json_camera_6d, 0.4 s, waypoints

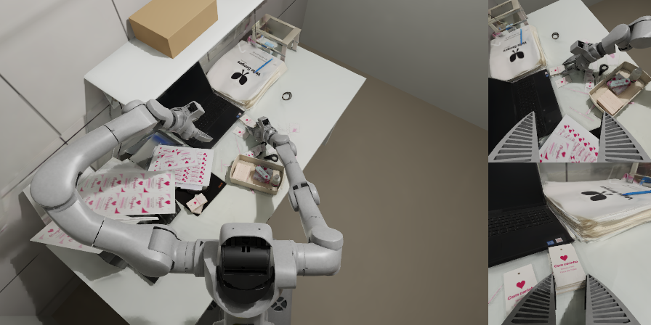R 50 -203 1632, -39 -36 85, 88 -42 22, 47. L -166 -136 1189, 34 2 94, 54 82 -20, 97. Camera 1374, 0 -46 -89
{"right": {"position": [0.050, -0.203, 1.632], "rotation": [-0.274, -0.833, -0.481, 0.881, -0.418, 0.222], "gripper": 0.047}, "left": {"position": [-0.166, -0.136, 1.189], "rotation": [0.775, -0.573, -0.267, 0.535, 0.820, -0.204], "gripper": 0.097}}

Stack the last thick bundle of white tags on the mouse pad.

{"right": {"position": [0.049, -0.215, 1.608], "rotation": [-0.274, -0.834, -0.479, 0.881, -0.418, 0.223], "gripper": 0.024}, "left": {"position": [-0.166, -0.136, 1.189], "rotation": [0.775, -0.572, -0.267, 0.535, 0.820, -0.203], "gripper": 0.098}}
